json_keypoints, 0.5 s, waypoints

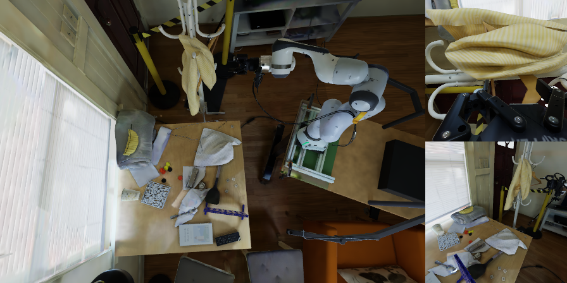R 649 -72 487, 95 29 -13, 15 -5 99, 82. Camera 494 621 1552, 8 -23 -97, -94 -34 0
{"arm": {"points": [535.0, -107.0, 502.4, 641.2, -69.5, 436.5, 656.3, -74.4, 537.5]}}

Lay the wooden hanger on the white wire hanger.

{"arm": {"points": [551.5, -137.2, 554.5, 668.1, -111.8, 498.9, 674.5, -152.3, 598.9]}}
